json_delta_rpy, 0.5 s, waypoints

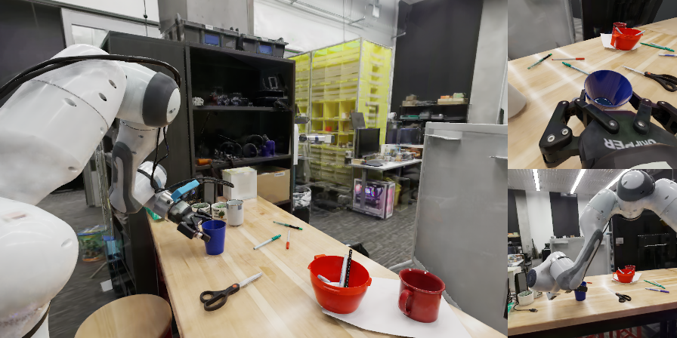R 562 144 64, 30 -84 -46, -94 -34 0, 87. Camera -54 -407 446, 82 53 -20, 54 -84 -1

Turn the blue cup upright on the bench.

{"arm": {"position": {"x": -20.6, "y": 38.3, "z": 33.9}, "rotation": {"roll": 0.1, "pitch": 0.1, "yaw": 0.0}}}
